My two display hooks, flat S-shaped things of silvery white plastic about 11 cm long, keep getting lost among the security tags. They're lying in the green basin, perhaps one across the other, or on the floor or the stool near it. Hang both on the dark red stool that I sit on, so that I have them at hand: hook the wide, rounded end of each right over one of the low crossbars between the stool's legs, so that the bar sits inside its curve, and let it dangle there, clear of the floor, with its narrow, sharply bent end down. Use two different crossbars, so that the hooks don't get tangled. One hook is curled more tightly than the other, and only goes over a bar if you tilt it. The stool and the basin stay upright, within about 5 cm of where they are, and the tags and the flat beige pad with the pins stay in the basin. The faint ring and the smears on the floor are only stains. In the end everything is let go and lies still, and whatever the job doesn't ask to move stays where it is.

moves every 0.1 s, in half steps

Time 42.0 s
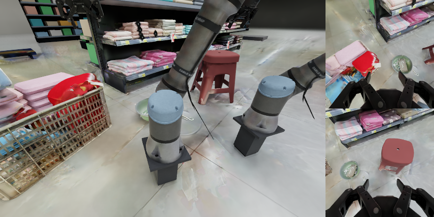C533 R603512483484589543594500535088 L420510420485587547594498533087

R490520498500500500493
R479542495500500500493
R453590489500504502486
R433632481497510503486
R415666477489530512483
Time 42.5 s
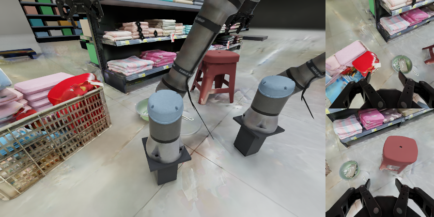C533 R599521482485589542594501533078 L420510420485587547594498533087

R404688472483552520486
R396700470475574527483
R393706467470592532486
R391710467467606535483
R391710467464616537486
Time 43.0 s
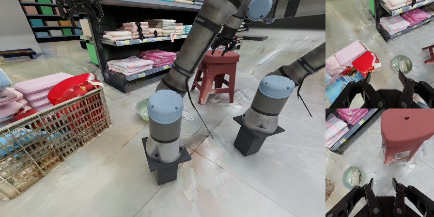C533 R585547478487592537599514500063 L420510420485587547594498533087

R391710465463626534483
R391710465461632534486
R391710465461638532483
R391712465462642530486
R393712465463648526489
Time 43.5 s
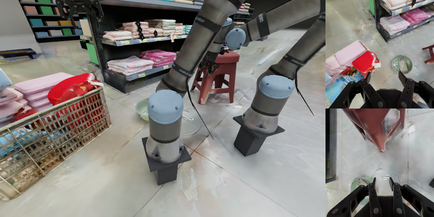C533 R566582473491597524567524430044 L420510420485587547594498533087

R393714465464650522492
R395714466465654518500
R395716466466656514500
R399718467467656508500
R399718469470656505500
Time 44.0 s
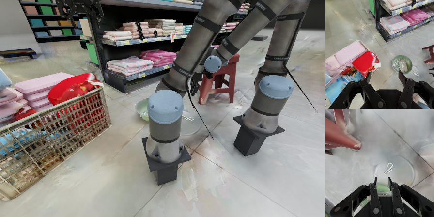C533 R551613468496599511493511401038 L420510420485587547594498533087

R410714472473642502500
R420706474478628499500
R441670481484592498500
R460636486490560498500
R475590492494534499500
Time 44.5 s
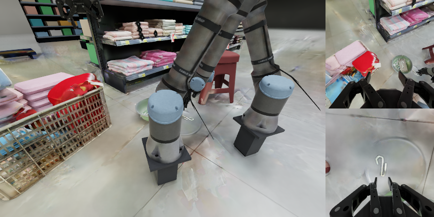C533 R540641465500600501439501421038 L420510420485587547594498533087

R487554495496516499500
R492528498498508500500
R494514499
R496506499
R496504499
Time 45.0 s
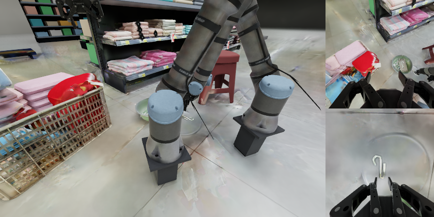C533 R539646465501600500435500424038 L420510420485587547594498533087

hold
hold
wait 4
R502512500
R502526499
R504544499
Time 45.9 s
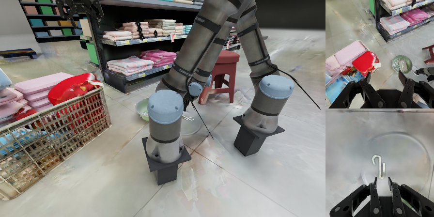C533 R539648464500600500435500424038 L420510420485587547594498533087

R505556497
R502556499
R502552499
R502542500
R502534500
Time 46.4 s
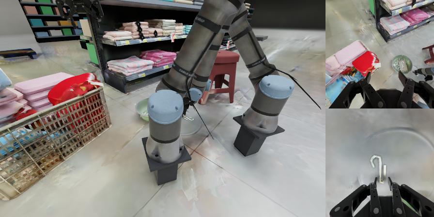C533 R539655464500600500435500424038 L420510420485587547594498533087

R500524500
R500518500
R500512500
R500508500
R500504500500500500494
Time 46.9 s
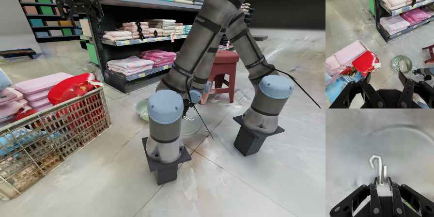C533 R539658464500600500435500424038 L420510420485587547594498533087

R500502500500500500494
R500502500500500500462
R500500500500500500462
R500500500500500500466
R500500500500500500468
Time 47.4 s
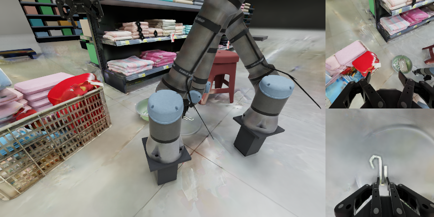C533 R539658464500600500435500424025 L420510420485587547594498533087

R502494500500500500476
R502488500500500500476
R502474500500500500476
R502460500
R502464500
R500472500
